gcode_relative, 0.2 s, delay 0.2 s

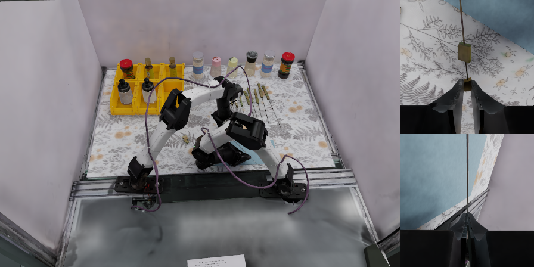R 138 -155 47, 53 -73 -43, 28 -34 90, 1. L 298 -40 52, -20 -13 -97, -58 81 1, 10. Camera -593 17 1155, 61 3 -79, 4 -100 0

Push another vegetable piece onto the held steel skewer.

T1 G91 G1 X-1.3 Y0.1 Z0.0 A-0.2 B0.5 C-0.1 S0.0
T2 G91 G1 X0.1 Y-0.5 Z-0.2 A0.0 B0.0 C0.0 S7.3
